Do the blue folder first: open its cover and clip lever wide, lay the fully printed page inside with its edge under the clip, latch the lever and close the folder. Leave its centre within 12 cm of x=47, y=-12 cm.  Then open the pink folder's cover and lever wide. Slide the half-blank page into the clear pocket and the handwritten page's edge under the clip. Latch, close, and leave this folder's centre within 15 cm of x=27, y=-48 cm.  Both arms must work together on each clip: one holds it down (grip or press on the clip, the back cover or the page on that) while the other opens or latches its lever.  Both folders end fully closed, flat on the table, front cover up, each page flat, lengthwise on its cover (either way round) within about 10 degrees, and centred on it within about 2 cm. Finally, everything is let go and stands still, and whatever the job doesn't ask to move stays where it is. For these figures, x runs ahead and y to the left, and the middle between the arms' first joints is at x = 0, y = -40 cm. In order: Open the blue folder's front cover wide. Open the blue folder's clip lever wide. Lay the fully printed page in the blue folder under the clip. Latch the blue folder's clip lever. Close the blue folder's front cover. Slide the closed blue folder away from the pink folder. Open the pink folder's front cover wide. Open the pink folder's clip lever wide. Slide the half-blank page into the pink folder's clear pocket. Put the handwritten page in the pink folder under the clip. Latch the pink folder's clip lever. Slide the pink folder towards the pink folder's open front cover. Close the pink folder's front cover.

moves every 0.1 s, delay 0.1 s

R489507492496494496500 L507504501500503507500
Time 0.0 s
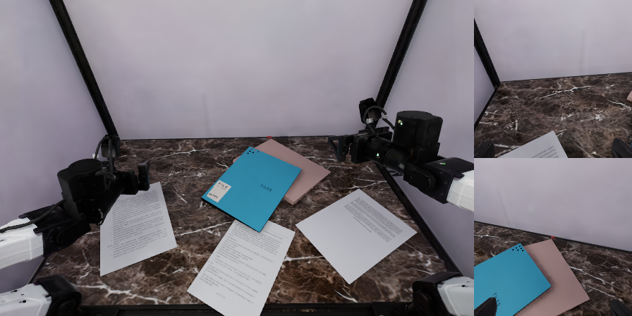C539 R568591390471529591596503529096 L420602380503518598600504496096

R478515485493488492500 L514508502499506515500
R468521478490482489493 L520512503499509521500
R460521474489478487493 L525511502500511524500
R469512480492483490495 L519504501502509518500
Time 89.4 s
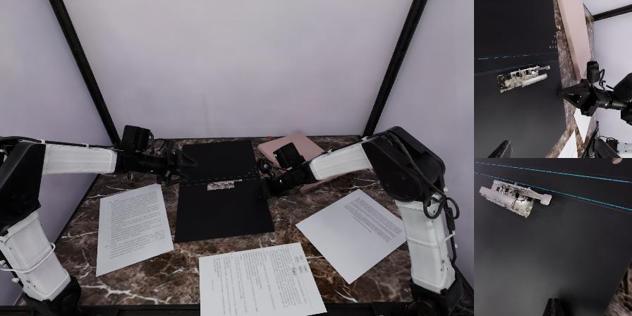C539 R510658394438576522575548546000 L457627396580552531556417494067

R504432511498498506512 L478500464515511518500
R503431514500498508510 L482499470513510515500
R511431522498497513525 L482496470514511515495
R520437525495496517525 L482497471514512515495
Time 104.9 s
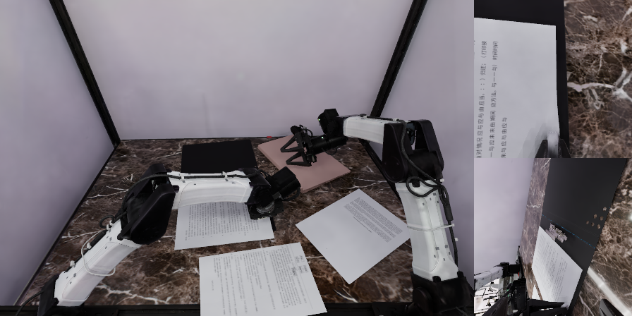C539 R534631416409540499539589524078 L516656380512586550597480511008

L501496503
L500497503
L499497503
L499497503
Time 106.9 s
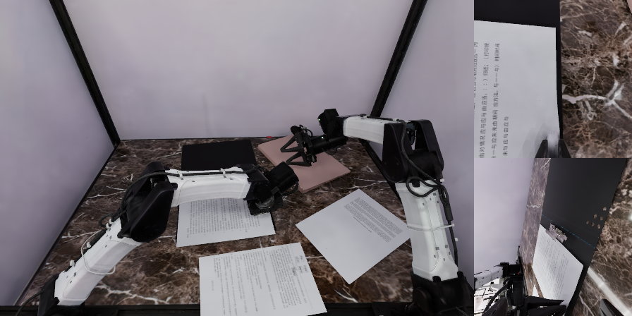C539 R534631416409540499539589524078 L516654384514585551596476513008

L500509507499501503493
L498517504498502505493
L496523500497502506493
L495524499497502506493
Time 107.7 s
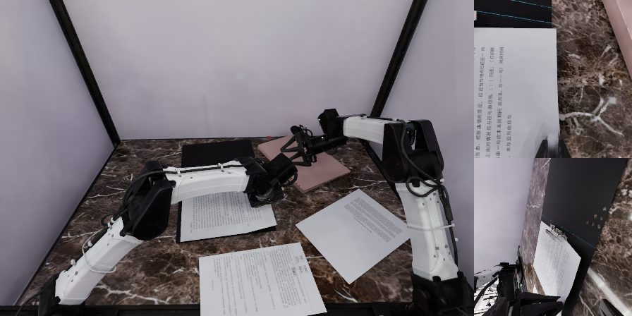C539 R534631416409540499539589524078 L517651388516583553596474513008

L497518497497502505493
L498514497497501504493
L499505498
L501497500
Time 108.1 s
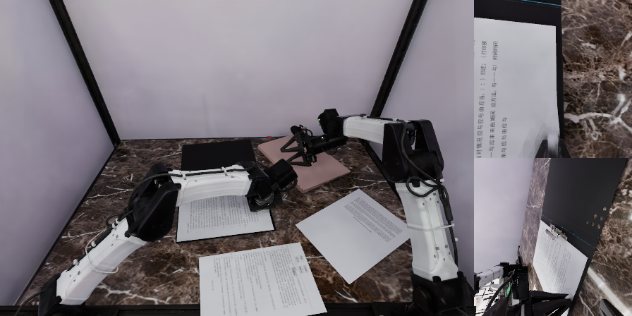C539 R534631416409540499539589524078 L516656387512585551597479512008

L500497500
L500498500
hold
hold
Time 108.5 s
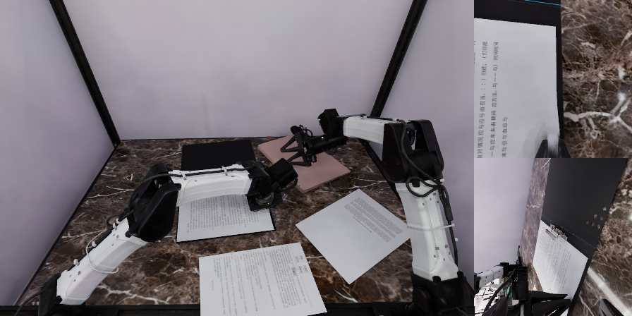C539 R534631416409540499539589524078 L516656387512586550597479512008

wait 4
L500498500501500499514
L500497500501500499511
L500496500501500499527
L500494501501500499517
L500494500500500499512
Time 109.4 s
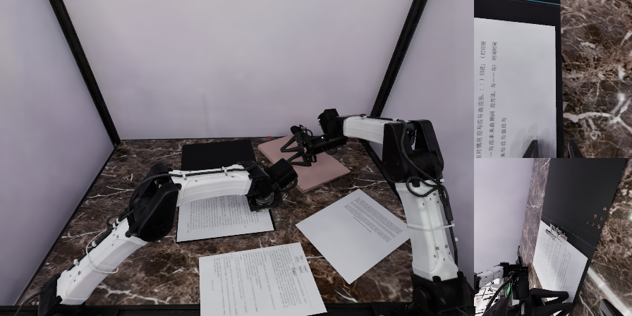C539 R534631416409540499539589524078 L517656387513585550597478512029

L498495499
L495482497
L492468494
L485459494498498500500
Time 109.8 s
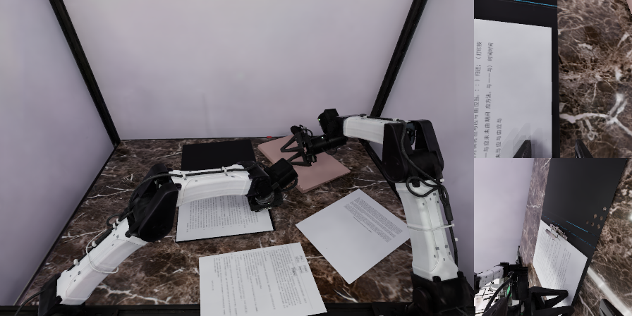C539 R534631416409540499539589524078 L517656387513585550597478512036

L480451495496496499500
L471455501492490496506
L464463504488485494506
L455474507485481493507
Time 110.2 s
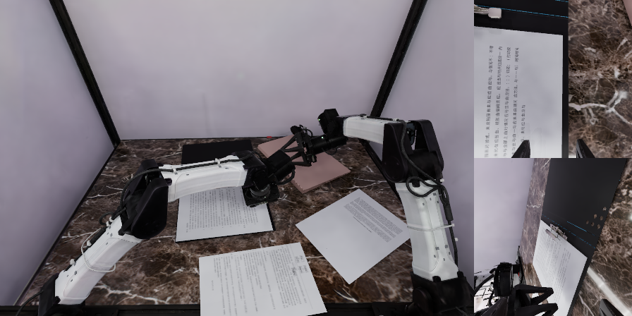C539 R534631416409540499539589524078 L511648386510588546597480516039

L451481507483479493500
L465486500486485494500
L466490496486485494500
L464494495485485494500
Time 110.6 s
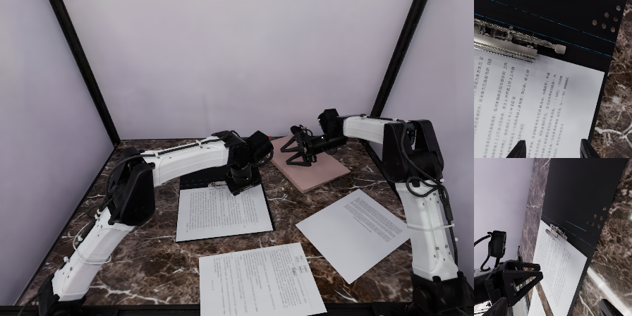C539 R534631416409540499539589524078 L498644393507593537590479537044

L472495492487488495500
L467493496487486494508
L463491501487484494508
L468492497488486495505
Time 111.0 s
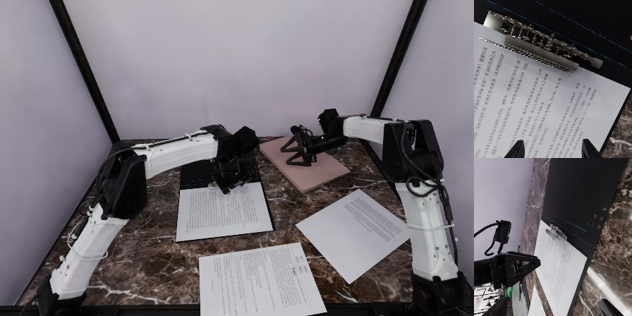C539 R534631416409540499539589524078 L489645393506596526584481551049

L466492499487485494500
L464495497486484493500
L472495493488487494500
L469496494487485494507
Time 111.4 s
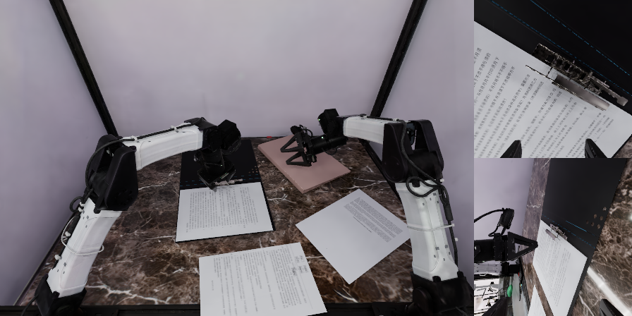C539 R534631416409540499539589524078 L477645397507598517574484565052

L467495497487483493507
L473495495489486494505
L471497494487485494500
L469497495486483493500
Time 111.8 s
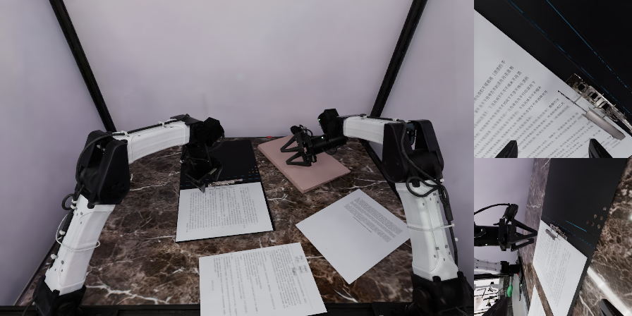C539 R534631416409540499539589524078 L467647399510599508562488577058

L466499495484481491500
L464501494483479491500
R491499500497505493500 L466505495483479491500
R482497500495510487500 L472507494484480491500
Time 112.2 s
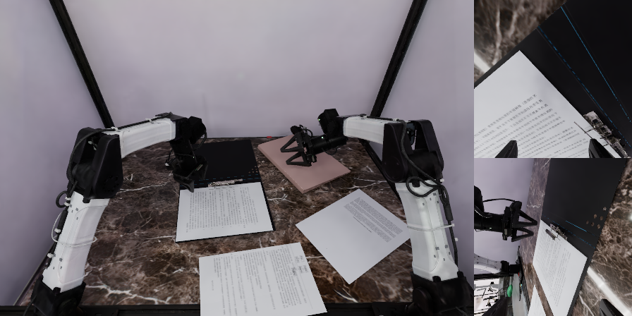C539 R534632416409541499539589524078 L456649402516599499546494588058

R473497501494517484500 L486514490487486493500
R465493500494521483500 L496522486490492495500
R462489503497525486500 L506523486493497497500
R464488511499529489500 L508521490495499497500
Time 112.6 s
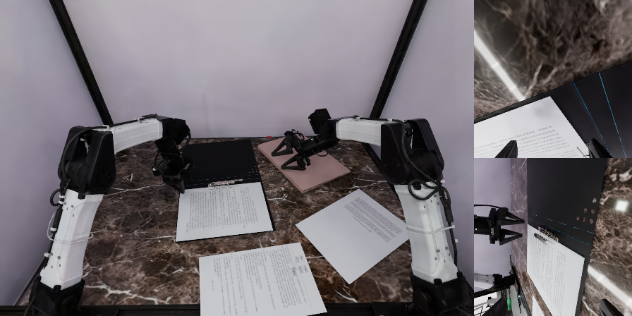C539 R526635414415553503553584510078 L448653402521598492533500594058

R468494514500533493500 L508515493497499498500
R470498516501535497500 L506515491496499499500
R472499517502536502500 L504517487494499500500
R473494518504536506500 L503516486493499500500
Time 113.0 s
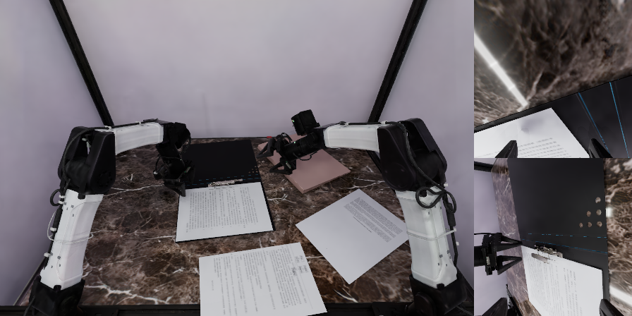C539 R515638413424562519562578492078 L448655402522597493533500595058

R482486520506528507500 L504514487493500500500
R485480520507526509500 L502519483492500501500
R487477520508524511500 L500523480490499502500
R488482516507523511500 L499526478489499502500
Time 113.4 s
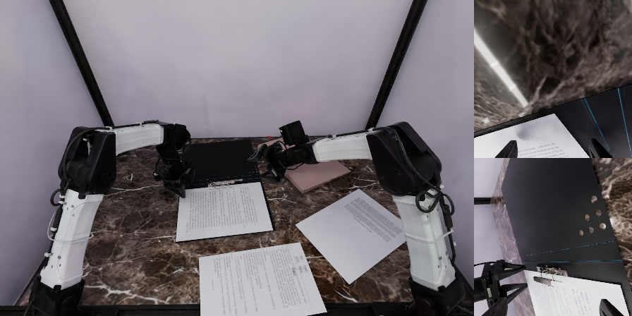C539 R509642415429561536556579476078 L448657401522597492532501595058

R489482511507517509500 L500522481490499502500
R490481510507514509500 L499523480490500502500
R493482511507513508500 L498525479489499502500
R495487509506513508500 L498527477489499503500
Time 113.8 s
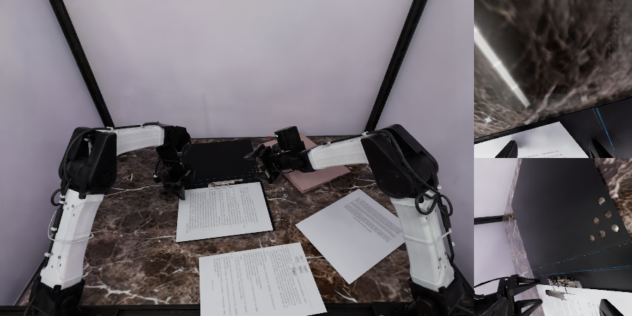C539 R505642417431556546547583470078 L447658400521597490532502595058

R494490506505512508500 L497529476488499503500
R493492505504511508500 L496532474487499504500
R493494505504511508500 L495534472486499504500
R495495506504510506500 L495534472486499504500
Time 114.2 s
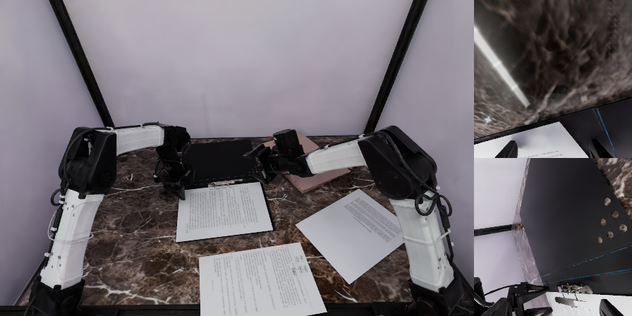C539 R503641417432551552540586467078 L447658400521597491532502595058

R497497504504508504500 L495534472486500504500
R499500504503506502500 L495534472486500504500
R501502503502504501500 L495534472486500505500
R501503502502504500500 L495534472486500505500
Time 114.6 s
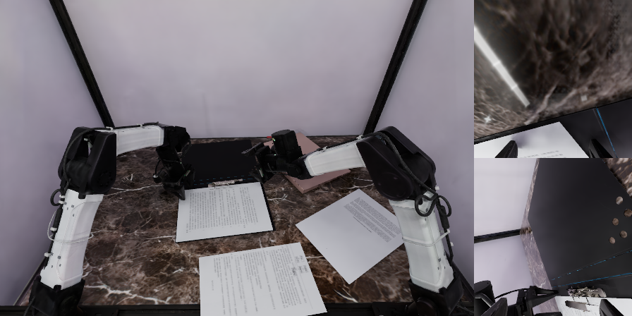C539 R502639418433548556535588467078 L448658400522597491532502595058

R501503502502503500500 L495534472486500505500
R501503501502503500500 L495534472486500505500
R500503500 L495534472486500505500
R500503500 L495534472486500505500
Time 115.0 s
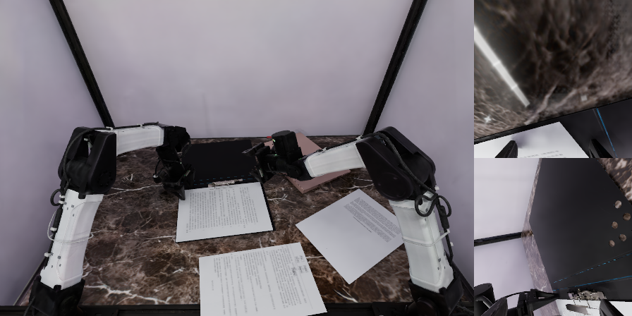C539 R502639419434547559534588467078 L448658400522597491532502595058

L495534472486500505500
L495534472486500505500
R500503500 L495534472486500505500
R500502499 L495534473486500505500
